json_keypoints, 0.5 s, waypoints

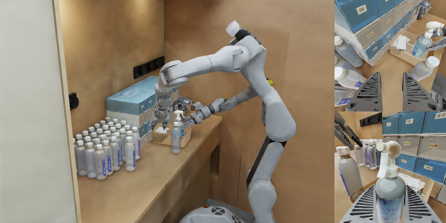R 334 -329 114, 83 44 -35, 47 -88 0, 76. L 434 -87 196, 19 -58 -79, -95 -31 0, 61. Camera 124 1776 991, 13 -93 -34, -99 -14 0
{"right": {"points": [234.9, -382.2, 155.4, 311.6, -286.9, 113.9, 356.7, -371.3, 113.7]}, "left": {"points": [410.8, -16.8, 290.7, 395.8, -99.4, 195.9, 472.5, -74.3, 196.3]}}

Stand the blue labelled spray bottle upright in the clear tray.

{"right": {"points": [234.9, -378.3, 137.2, 303.8, -269.1, 96.0, 364.0, -380.2, 95.7]}, "left": {"points": [410.9, -17.0, 290.8, 396.0, -99.5, 196.0, 472.4, -74.5, 196.3]}}
